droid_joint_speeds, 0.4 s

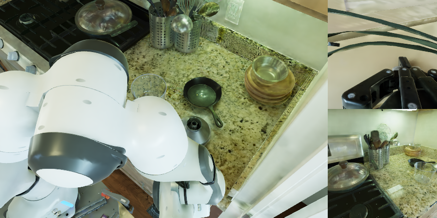R joints -57 33 5 -138 87 147 -135, 329 -281 -80, 52 28 -80, -4 95 30, 0. Camera 60 -422 852, 42 38 -83, 67 -74 0

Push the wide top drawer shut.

[0.01, -0.02, -0.01, -0.01, -0.03, 0.00, 0.03, 1.00]
